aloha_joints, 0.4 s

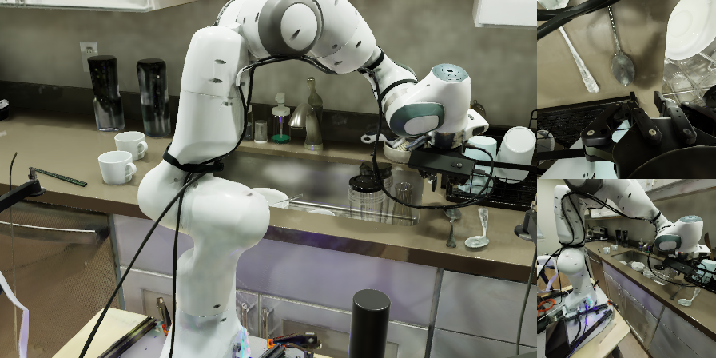R joints -15 13 -26 -120 35 148 -55, 516 -406 59, 40 -7 -92, 18 98 0, 37. Camera -741 -364 604, 87 28 -40, 31 -95 0
[-0.263, 0.227, -0.452, -2.087, 0.613, 2.592, -0.967, 0.42]

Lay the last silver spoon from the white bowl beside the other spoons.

[-0.093, 0.050, -0.471, -2.350, 0.330, 2.810, -0.465, 0.41]
